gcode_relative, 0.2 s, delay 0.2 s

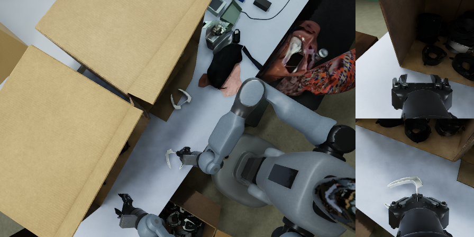R 498 120 45, 50 13 -86, 37 -93 7, 2. L 653 463 147, 64 17 -74, 25 -97 -1, 69. Camera 509 59 1258, 6 -9 -99, -89 -45 -1

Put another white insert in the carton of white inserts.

T1 G91 G1 X0.6 Y0.4 Z0.2 A0.0 B0.0 C0.0 S0.0
T2 G91 G1 X0.0 Y0.0 Z0.0 A0.0 B0.0 C0.0 S70.3
